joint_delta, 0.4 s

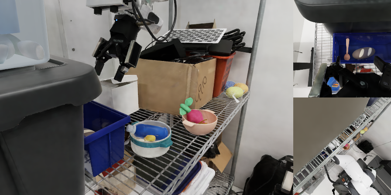R joints -7 52 4 -61 31 108 71, 768 67 228, 0 55 -84, 100 2 2, 88. Camera 351 344 361, 65 -67 -36, -72 -69 -2

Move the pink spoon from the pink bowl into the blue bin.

R498491501486503490501500
